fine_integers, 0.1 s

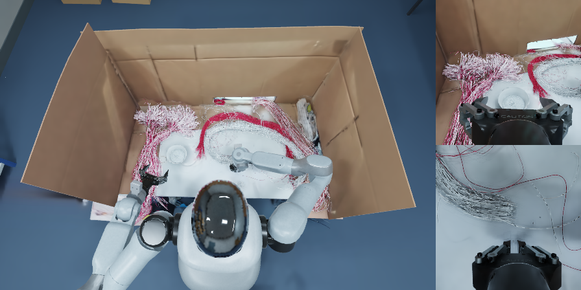R 348 -94 11, 0 0 -100, 8 -100 0, 14. L 305 319 229, 79 -22 -56, -28 -96 -1, 101. Camera -17 3 1393, 36 1 -93, 3 -100 0
34815,-9433,1134,31348,1264,32,1368,30491,31936,22863,26471,-3800,13978,10100

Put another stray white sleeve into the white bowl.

34822,-9397,952,31348,1292,27,772,30491,31936,22863,26471,-3800,13978,10100
